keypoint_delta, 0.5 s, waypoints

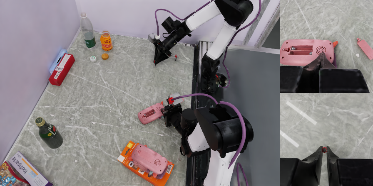R 88 807 793, -72 58 -38, -44 4 90, 9. L 106 805 493, -48 22 85, 87 -1 50, 0. Camera 850, 1 81 59, 100 -1 0

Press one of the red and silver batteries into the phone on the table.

R463440390568578563580576548 L501512497499504498499504498
